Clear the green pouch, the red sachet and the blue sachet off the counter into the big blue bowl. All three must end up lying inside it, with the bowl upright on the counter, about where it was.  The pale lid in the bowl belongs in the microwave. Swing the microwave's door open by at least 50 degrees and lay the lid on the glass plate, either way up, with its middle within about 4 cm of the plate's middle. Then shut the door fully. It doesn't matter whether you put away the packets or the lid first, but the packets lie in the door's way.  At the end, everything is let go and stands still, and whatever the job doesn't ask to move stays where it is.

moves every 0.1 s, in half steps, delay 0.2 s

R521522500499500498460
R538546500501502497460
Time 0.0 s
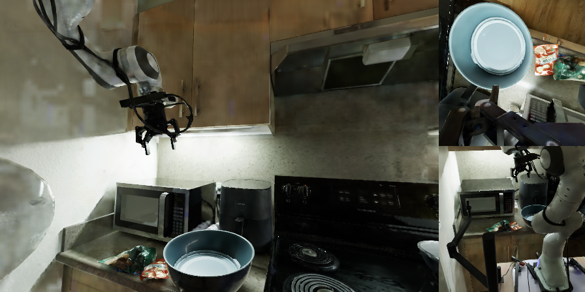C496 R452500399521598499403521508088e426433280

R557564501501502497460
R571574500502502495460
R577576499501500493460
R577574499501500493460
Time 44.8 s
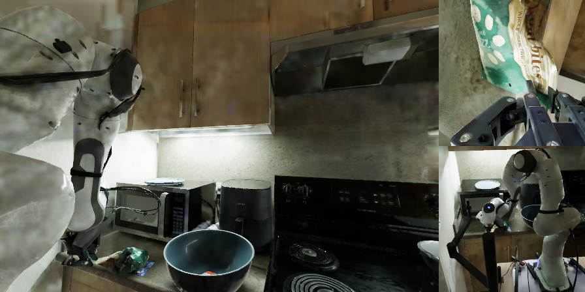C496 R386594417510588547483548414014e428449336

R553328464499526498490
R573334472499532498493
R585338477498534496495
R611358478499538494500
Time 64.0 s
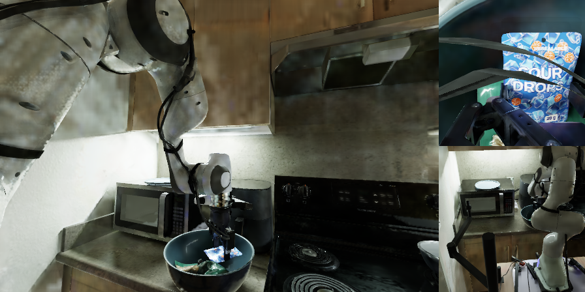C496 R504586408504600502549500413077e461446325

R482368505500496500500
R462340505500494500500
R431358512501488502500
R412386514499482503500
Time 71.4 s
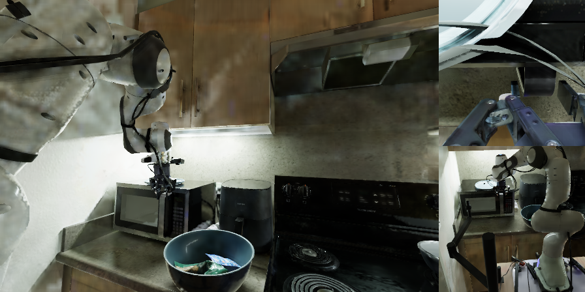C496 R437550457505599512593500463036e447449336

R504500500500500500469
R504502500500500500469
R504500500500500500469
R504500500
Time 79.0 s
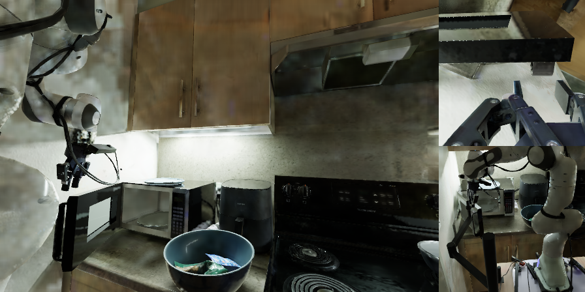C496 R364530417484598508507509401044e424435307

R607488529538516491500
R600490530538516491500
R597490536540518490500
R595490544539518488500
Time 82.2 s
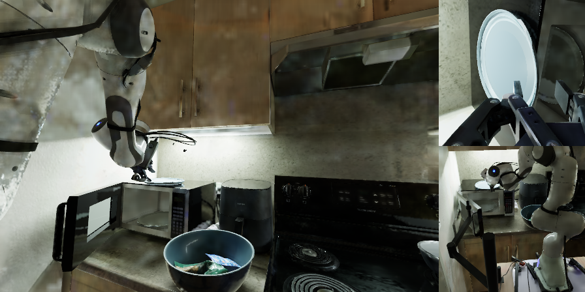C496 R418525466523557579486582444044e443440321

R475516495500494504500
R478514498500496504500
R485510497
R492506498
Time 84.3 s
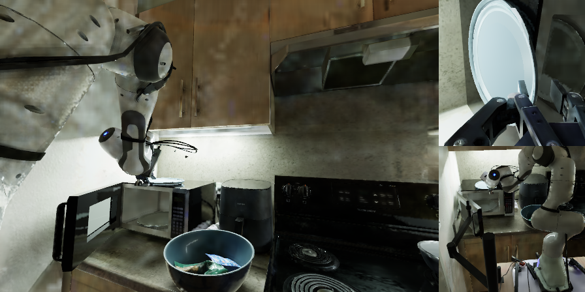C496 R417534474519558579485582444033e450446331

R503514526
R503516526
R504516525
R504516525
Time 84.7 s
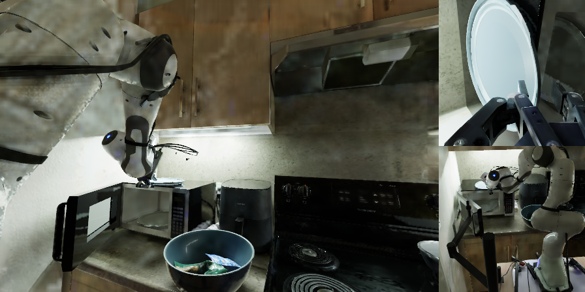C496 R418535477518558580485582444033e451449334

R504514520
R501510515
R500506513
R501504511
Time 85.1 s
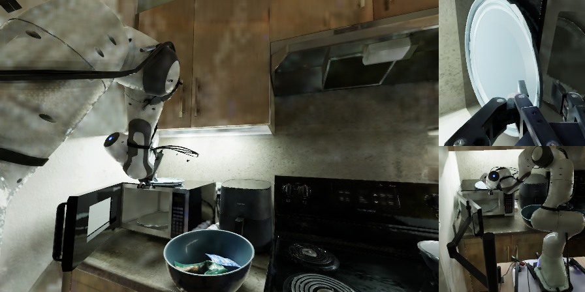C496 R418537479518558580484582444033e452450336

R500504509499502494500
R502504508499502494500
R499506507
R500504504
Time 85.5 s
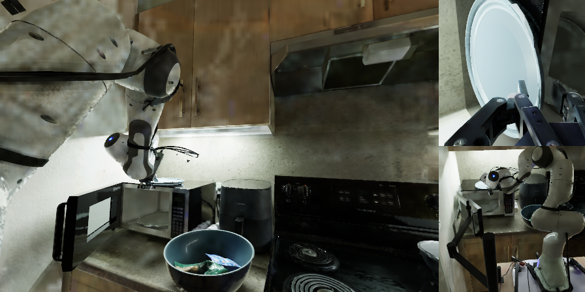C496 R418537479519557580485582445033e452451336

hold
hold
hold
hold
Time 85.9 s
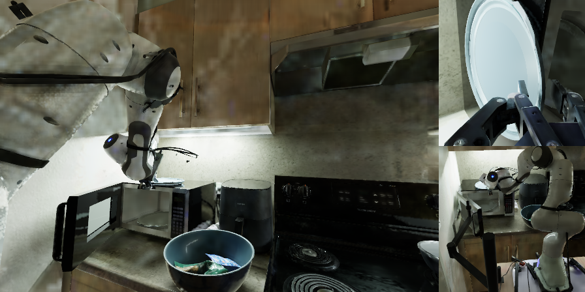C496 R418537480520557579486582444033e452451337

hold
hold
R501500497500500500467
R499500498500500500467
R499500498500500500470
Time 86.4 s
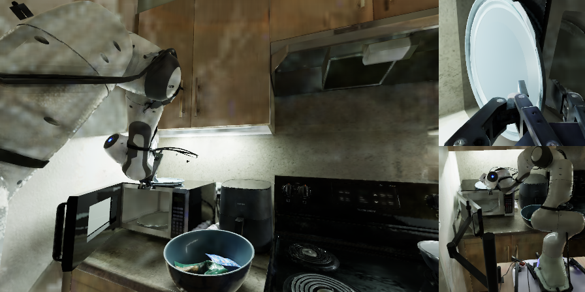C496 R418537480520557579486582444031e452452337

R499500498500500500479
R501500497500500500488
R499504494498500501491
R499506494498500501491
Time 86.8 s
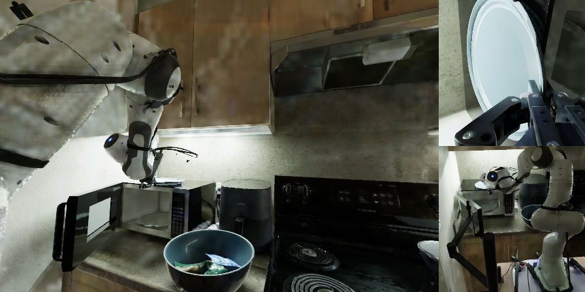C496 R418536481520557580486582445009e452451337

R499506494498500501491
R499506494
R499506494
R499506494
R499506494
R495476478
R488446461
R480446434
R476450413499498498491
R478458401
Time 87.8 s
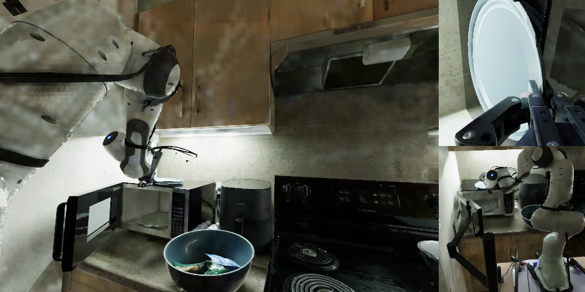C496 R416534477519559578484581443009e451449334

R490462423
R493464424504502498492
R490466419
R484468411
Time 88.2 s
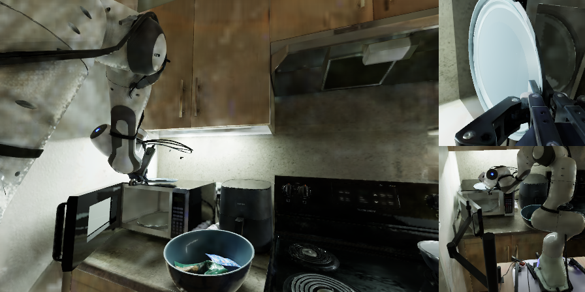C496 R412532465519561577487579441009e445442325

R489468426504502500492
R488466423506502499492
R486464419506502499492
R484464411504502500492
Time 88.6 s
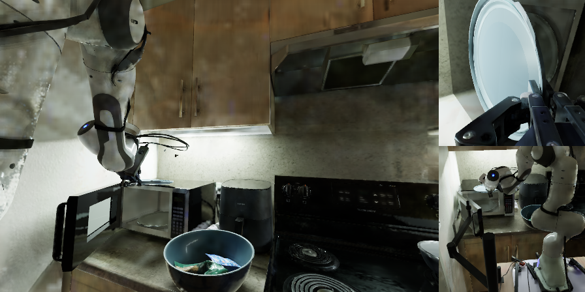C496 R408532454518562576487578439009e436437315

R488464427506504499492
R488468423506504499492
R486472419506502499492
R479474411506502499492
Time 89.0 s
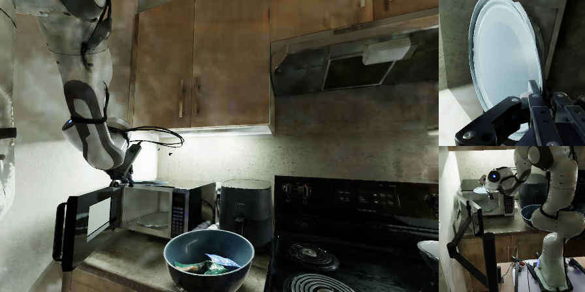C496 R405532443517563575486577438009e424434304

R484474429506502499492
R488496445502500499492e457504437
R490520460497498499492
R489544467490496503492
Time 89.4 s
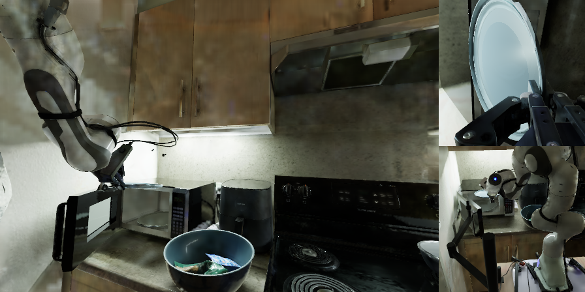C496 R402533431518564574485577437009e415434294

R490562490486496508492
R490572510484496509492
R488580529484496509492
R490560535489496508492
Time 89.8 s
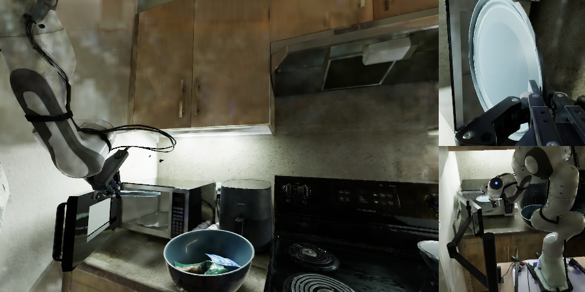C496 R403543425518570570486572432009e416434295

R486552562496494509492
R486546583503494510492
R484550597507494508492
R481538587507496510492
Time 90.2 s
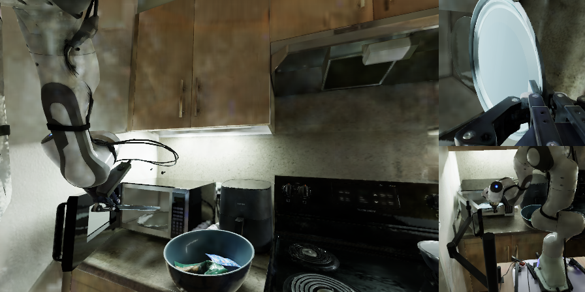C496 R404555426517574565488567427009e427435308

R479538596508494511492
R479534605512494509492
R481534615513494507492
R484526600513496507492
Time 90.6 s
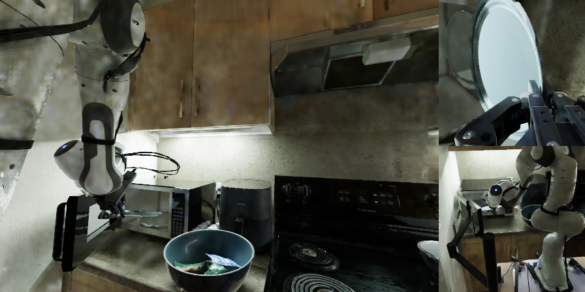C496 R404563436515574566489568427009e442441324

R483530603512496505492
R487532607512496505492
R488536616514494504492
R489528601514494504492
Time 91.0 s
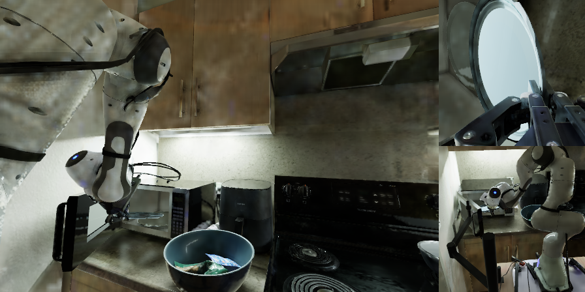C496 R403568445513572568490569428009e449448334

R494528606514496504492
R498528610513496502492
R501526620514496501492
R500520605513496500492
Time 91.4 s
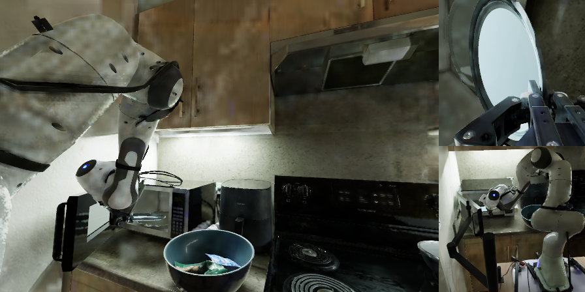C496 R404574455511571570490571430009e454457343

R504520607513498500492
R508518612515500499492
R512516623517500498492
R510512606514500497492
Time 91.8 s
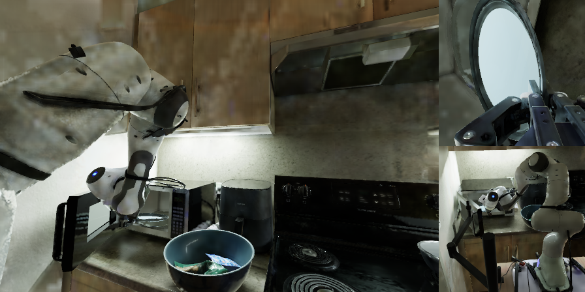C496 R405579466511568572490573432009e456465350

R513512607514500497492
R515512612514500497492
R517510616516502496492
R516508605514500497492
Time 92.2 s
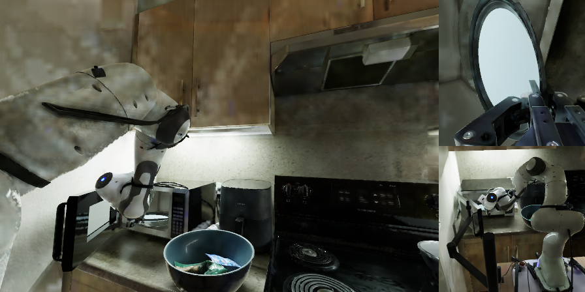C496 R407582477512566574489575435009e456474355

R512510594514500497492
R511510583512500496492e479556532
R509508575512498496492
R506504570512498496492
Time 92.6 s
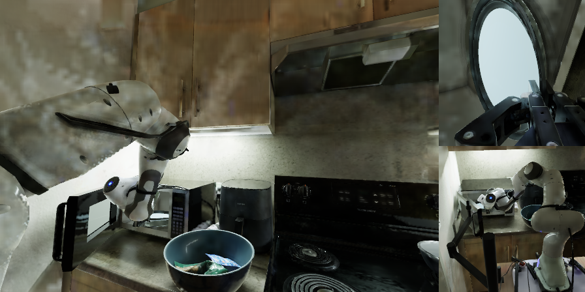C496 R410585487514563576488577438009e456481360

R502498558510496497492
R500498550508496498492
R500500546508496498492
R500502541506496499492
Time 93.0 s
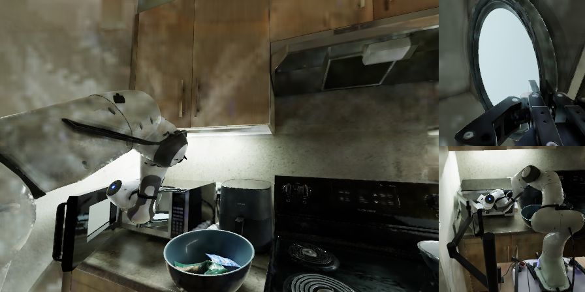C496 R411587492515562577488578439009e454486362

R500504541506494499492
R499506539506494499492
R499504537504494500492
R498502530504494500492
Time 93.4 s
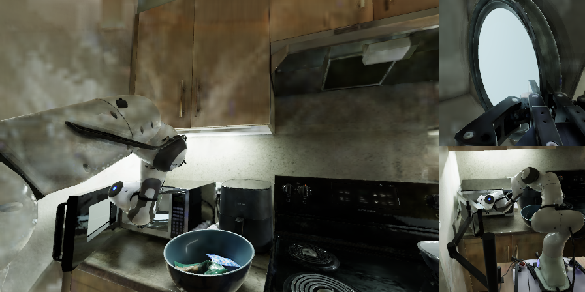C496 R412588494516562577488578439009e454488363

R496502527504494500492
R497502524504496498492
R496502522504496498492
R496502522504496498492
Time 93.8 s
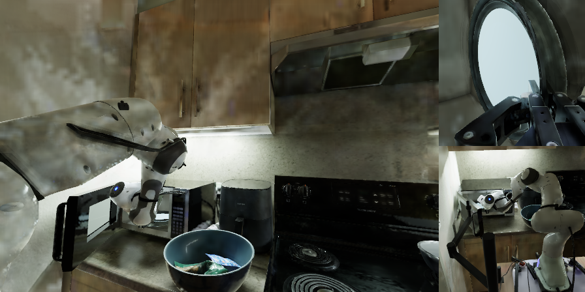C496 R412588496515562577488578439009e454490363

R496500518
R498500513
R498498508
R500498504
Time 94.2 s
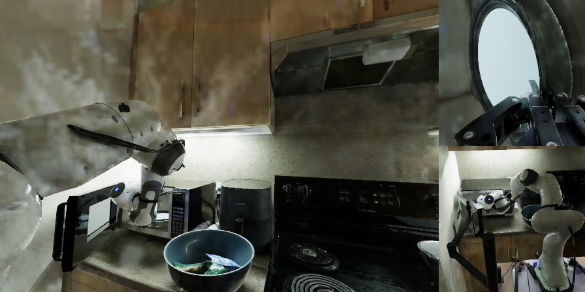C496 R412589498515561578489579440009e453491364

hold
hold
hold
hold
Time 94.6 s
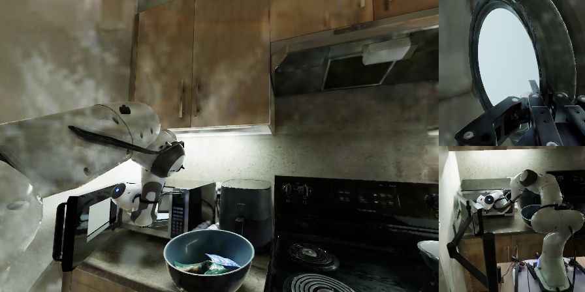C496 R412589499514561578490579440009e452492364

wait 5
R501496497501500502514
R501496497501500502512
R501496497501500502512
hold
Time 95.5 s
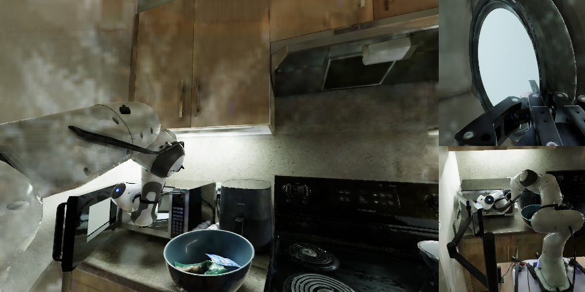C496 R411589499514561578490580440019e452492364

hold
hold
hold
hold
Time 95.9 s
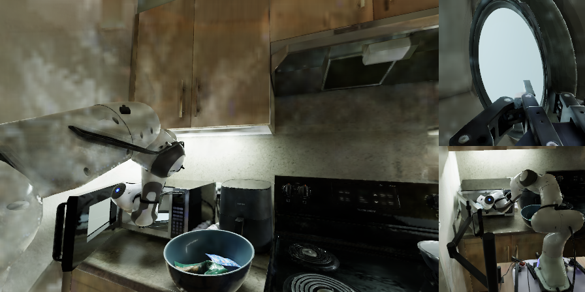C496 R412589499514561578490580440021e452492364

hold
hold
hold
R497488481
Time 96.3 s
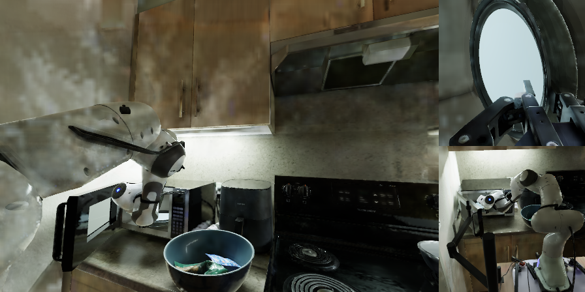C496 R411588498513560578489580441021e453491364

R495476466
R495464453
R496454443
R496440425
R496430409500504496500
